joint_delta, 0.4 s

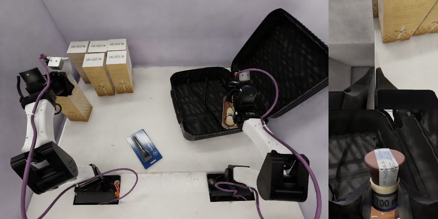R joints -4 72 41 15 6 -9, 398 -353 200, 95 -17 -28, -12 -98 18, 33. L joints 26 80 70 -21 26 16, 391 429 251, 88 -5 -47, -6 -100 0, 4. Camera -108 10 852, 52 -2 -85, -1 -100 1

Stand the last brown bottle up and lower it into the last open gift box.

R466372382561452560467 L435460521449429458496
